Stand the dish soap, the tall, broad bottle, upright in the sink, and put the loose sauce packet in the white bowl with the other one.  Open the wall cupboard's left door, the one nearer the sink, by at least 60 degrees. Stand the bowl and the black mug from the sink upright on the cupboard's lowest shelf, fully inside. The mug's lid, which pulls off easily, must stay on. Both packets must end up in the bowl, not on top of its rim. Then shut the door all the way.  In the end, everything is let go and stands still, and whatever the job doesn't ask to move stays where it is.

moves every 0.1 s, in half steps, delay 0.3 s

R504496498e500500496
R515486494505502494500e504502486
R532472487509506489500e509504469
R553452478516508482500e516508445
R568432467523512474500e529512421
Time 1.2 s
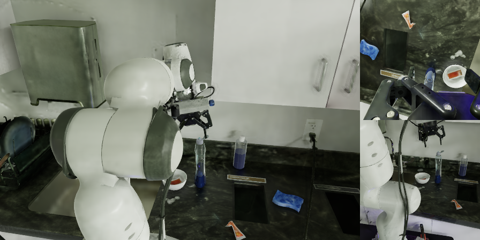C527 R515627461520598495402520505088e476558347

R577420456529514473500e542520396
R582418451537514472500e560530376
R586428447541514474500e579544366
R588446451547514479500e600558362
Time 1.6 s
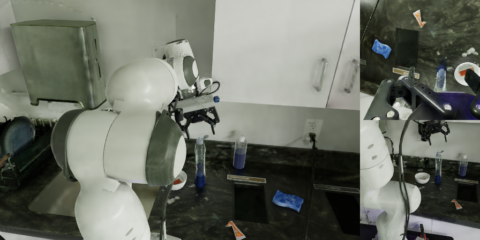C527 R524621460529596499405529510088e478559343

R585470463548510485500e623574369
R579498480551508492500e644590379
R566528501550502499500e662606397
R546558525550498505500e678624419
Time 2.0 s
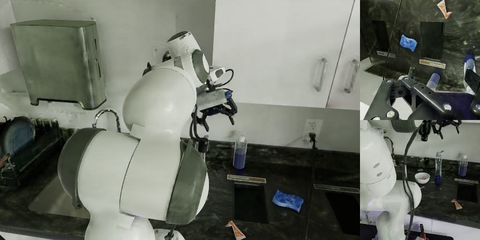C527 R541610454545589512412541524088e487563329

R519584550549492513500e687640444
R488606573548488519500e689654468
R454622592546482523500e686666494
R422632604541478527500e675674517
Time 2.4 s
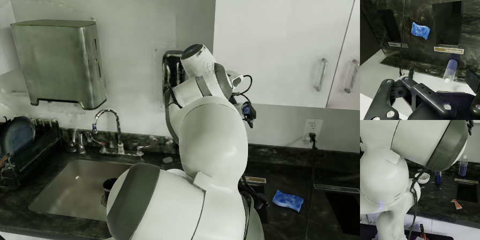C527 R555612454550582528416539537088e507574318

R392632609539476530500e661678538
R368626606535474532500e641676552
R355612597533474532500e618670557
R352596582529476531500e596658559
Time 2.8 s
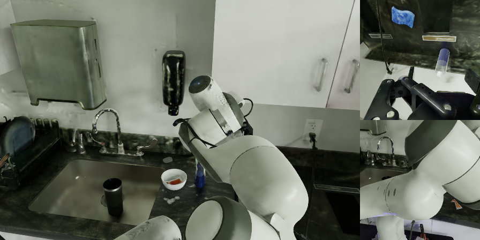C527 R553631467543578545412526538088e530591318

R362574565525478529500e575642552
R386552548519482524500e554620542
R418528529516488518500e535594526
R452506517513494511500e523570511
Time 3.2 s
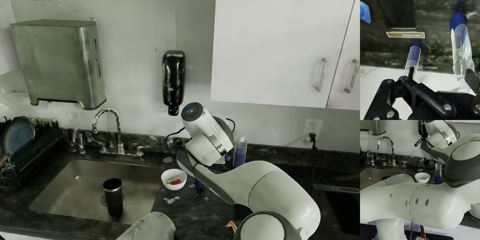C527 R534651481527576559405511530088e546609327

R473494507511498509500
R486490502509500507500
R488490501510500505500
R490490501508500505500
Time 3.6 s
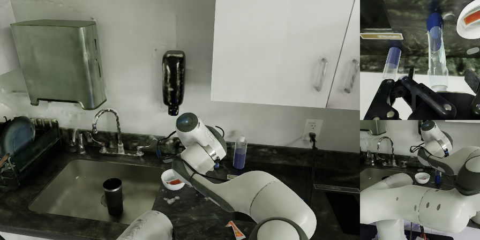C527 R523657486518575563403503524088e551618333

R490492501508500505500
R490492501508500505500
R490494499506500505500
R494498497
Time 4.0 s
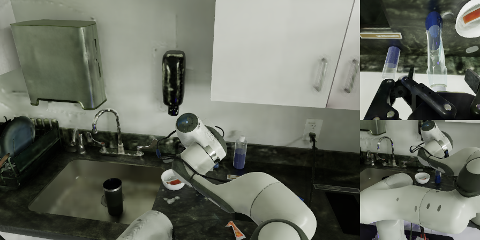C527 R523657486518575564403502524088e551620333

hold
R504504496
R504504496
R504504498
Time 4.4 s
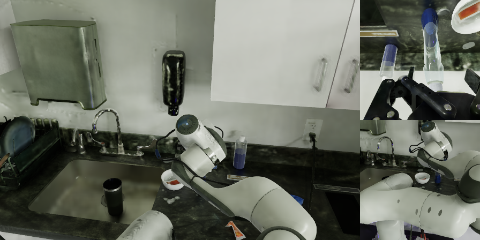C527 R521655487515573567403499523088e552623332

R504502498
hold
hold
hold
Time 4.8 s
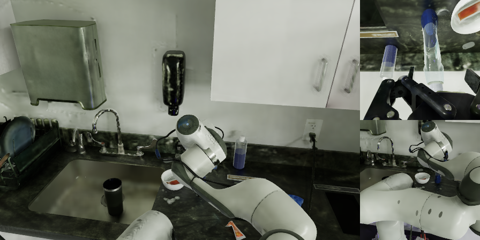C527 R521656486515573567403498524088e552625332

R506518515
R511534529498498496500
R515556550498496496500e507480545
R514568570500494498500e511480566
R517568582500494498500
R521564585500494496500
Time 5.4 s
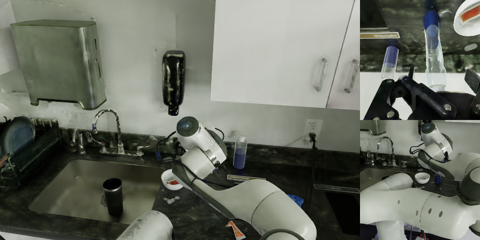C527 R522659487516573566403500524088e553625333

R520548575
R519532564
R516510542e498458540
R514492524e494450521
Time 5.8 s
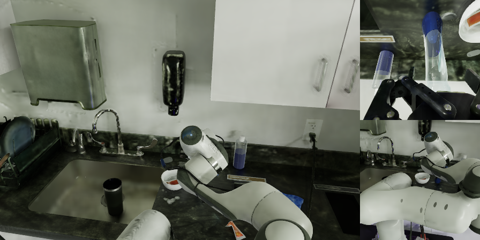C527 R524671495514573567402500521088e555628340

R513486513
R515486508
R513488507498502496460
R513490507498502498460
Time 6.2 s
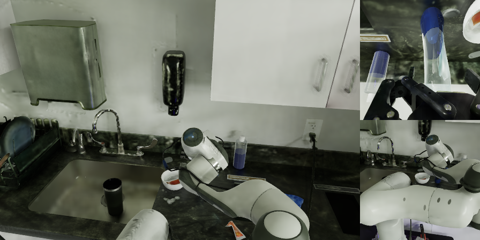C527 R524674500513573567402499519088e555628345

R513490507500502498460
R513490507500502498460
R511492505498504498460
R508496503498502498460
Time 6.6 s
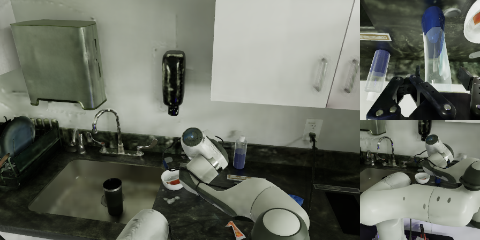C527 R524674500513573567402501519061e555627345

R502498502496502500460
R500498502498500500460
R500498504498500500460
hold
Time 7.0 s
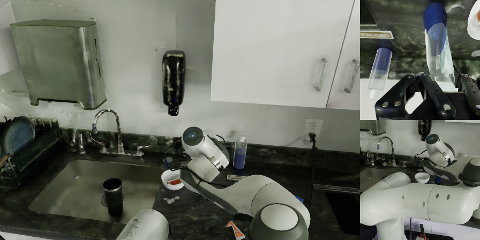C527 R526673500515573567402501520041e555624345

hold
hold
hold
hold
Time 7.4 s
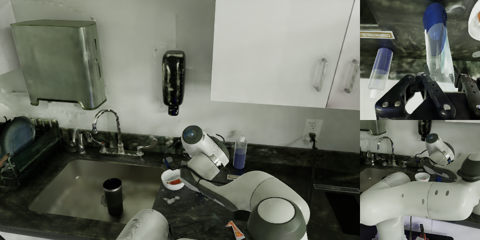C527 R526673501515573566402502520041e554621346

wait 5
R498480500
R498460500
R498442500
R500432500
R502454500
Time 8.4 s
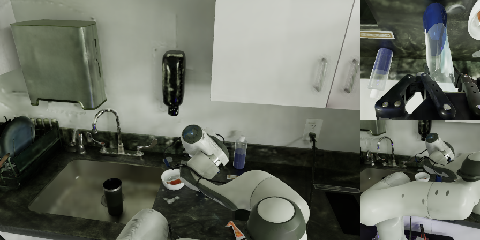C527 R526672501515574566402502521041e554620346

R504478498
R504496496
R505502494
R503502494
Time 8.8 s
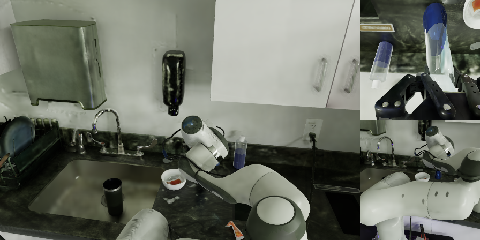C527 R525664501515573566402501521041e554619346

R502502496
R502500496
R502500496
R502500496
R502500496
R502500496
R502500496
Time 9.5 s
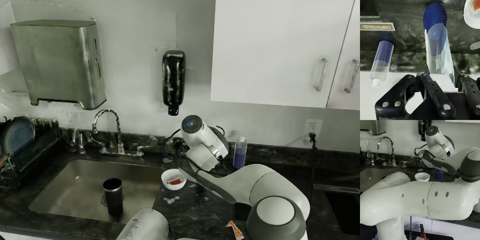C527 R525664501515573566402502521041e554619346

hold
hold
R496500498
R496500498
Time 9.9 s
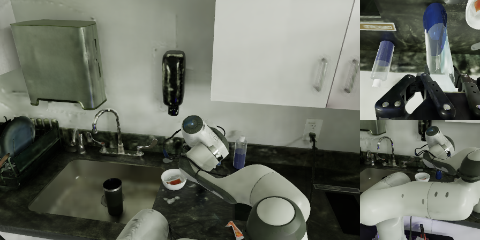C527 R526664501515573566402502520041e554619346

R496500498
R496502498
R496502498
hold
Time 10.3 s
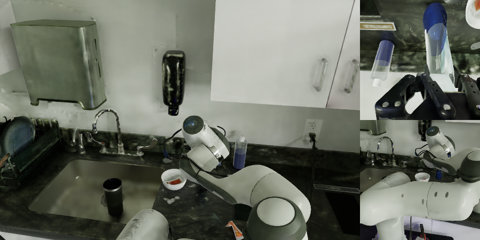C527 R526664501515573567402502520041e554619346

hold
hold
hold
hold
R485484490500492500490
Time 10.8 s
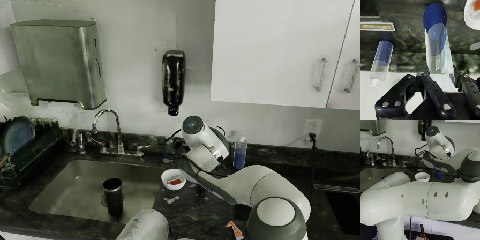C527 R525664501515573566402502520041e554619345

R470470479500482500490
R446446462500468500490
R429424446500460500490
R409404432502448500490
R394392422502440500490
R383384415504432502490e494528441
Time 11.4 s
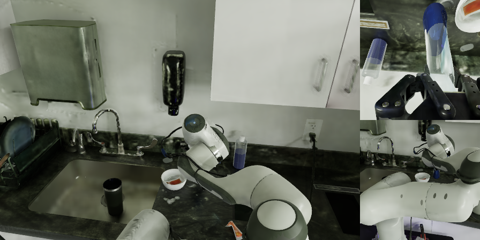C527 R520660498507574567400501509041e553618343

R379382412504430502490e499536456
R381386412504430502490
R383388415502430502490
R382390417502430504490e515538514
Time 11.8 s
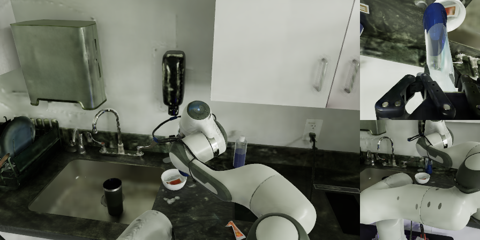C527 R504644487486575565402501478041e551617334

R380390418501430508490e517530532
R381396427501432508490
R386400435501434506490
R391428452499440508490e522508579
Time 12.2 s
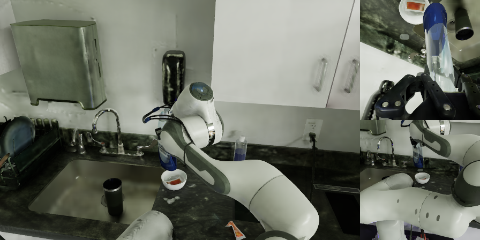C527 R486628473466575556416502446041e550617331

R393454464497444510490e519506583
R401500483497456510490
R408536498495464508490
R410576514495474506490
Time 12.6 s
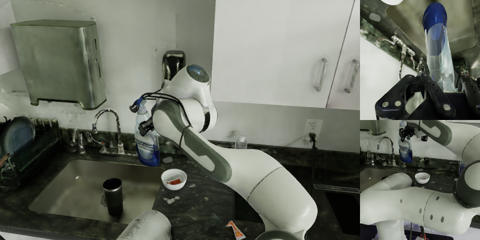C527 R469617462450575543437503422041e551617335

R409604524495478508490e508500559
R408618530497484506490e504494559
R414624535500488502490
R415622537500488498490
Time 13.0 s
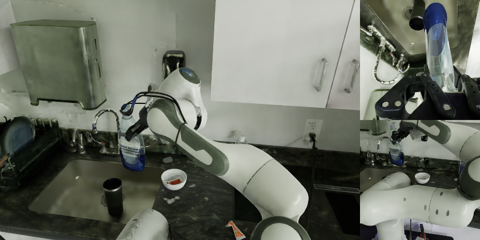C527 R456622460441574531452499412041e553618343

R414616535500486498490
R413614537500486498490
R411612537500486498490
R411614537502486496490
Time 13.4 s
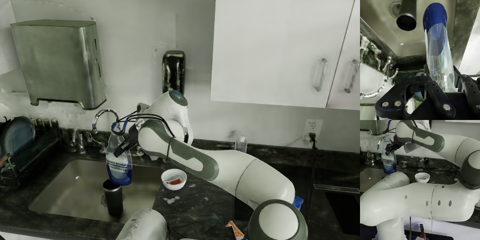C527 R443641462436573525460496409041e554618351

R411614537502486496490
R413616537502486496490
R417616539502486496490
R419616543502486496490e461518635
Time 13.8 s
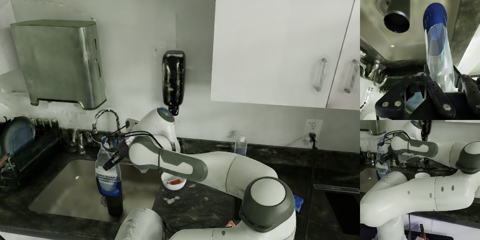C527 R430658464433572519467494406041e553617364

R417616545503486494490e455528636
R414616547502484496490
R413616545502486496490
R411616543502486498490
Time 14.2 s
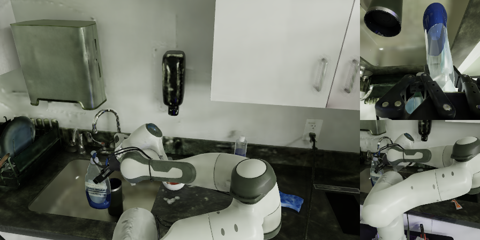C527 R418676466432572513475493403041e549619380

R411614541502486500490
R420606535502486502490
R428596532502488502490
R451576527502494504490
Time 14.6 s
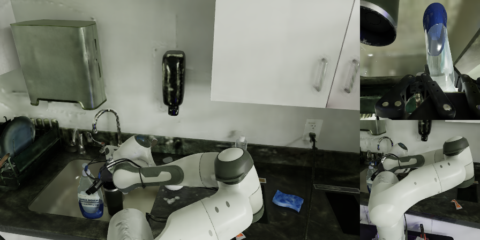C527 R406693469432573507482493402041e542623397

R472558521504498504490
R488542515504500504490
R497532512504500504490
R497522510
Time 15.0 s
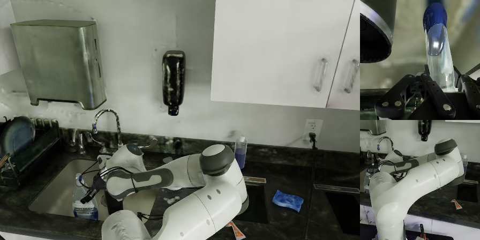C527 R398707472433574503488492401041e535628408

R497518508e495514506
R497518508e495512508
R497518508
R497516506
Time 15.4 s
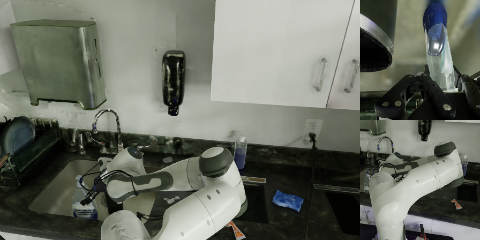C527 R398709473431573503487492401041e534631409

R497516506
R497516506502500498540
R497516506502500498540
R496516504502500498540
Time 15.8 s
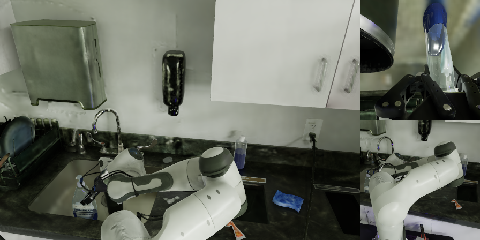C527 R398709473431572504487493401041e534631409

R496514504502500498538
R494506503500500500525
R494498501500500500512
R496496502
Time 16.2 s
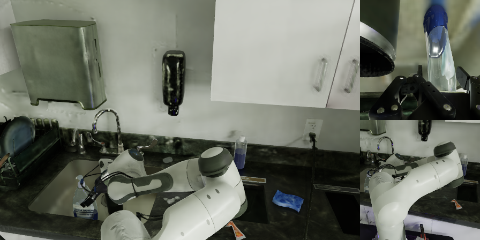C527 R398711473431573504487494401069e534631409

R498496500
R500494500
R500494500
R500494500
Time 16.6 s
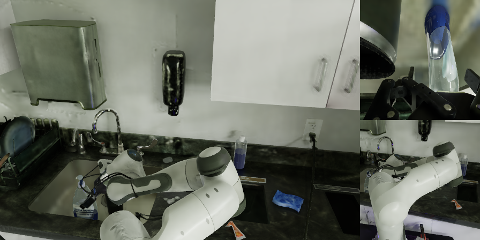C527 R397712474432573504488494401087e533631410

R500496498
hold
R504498498
R504500498
R504500498
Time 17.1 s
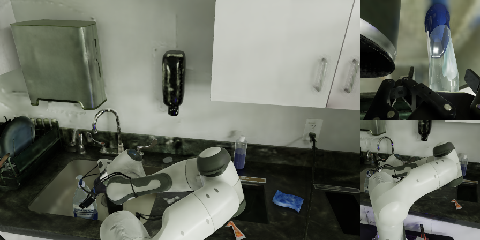C527 R397711474431573504487494401087e533631410

R504500498
R504500496
R502500496
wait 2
R498500496
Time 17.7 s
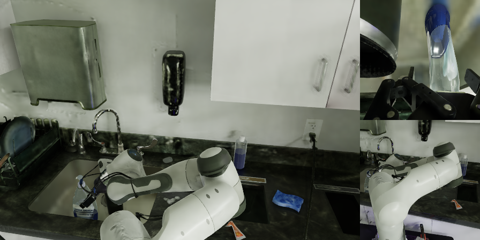C527 R397711474431573505487494401087e533632410

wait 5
R515484496
R531468495
R557442496
R577424492
R596410486
R605404479
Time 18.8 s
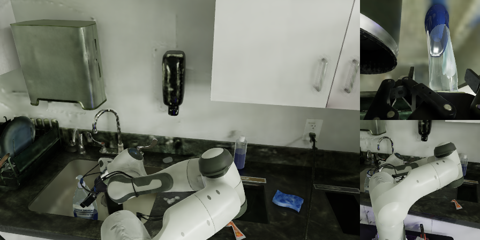C527 R399709474432573505487494401087e535631408

R616420470494504495461
R621436463493510491461
R640468451490520483462
R657496441489526475479e530418354
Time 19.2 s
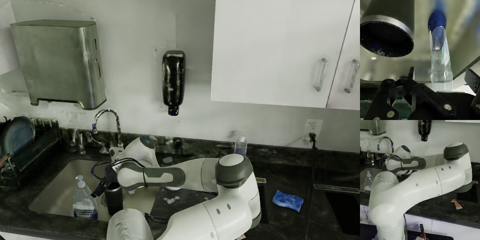C527 R413695475432573507485496401087e544628395

R670512434485532468495e517404347
R676518433484536464500
R674518435484538462500
R672518438484536460500
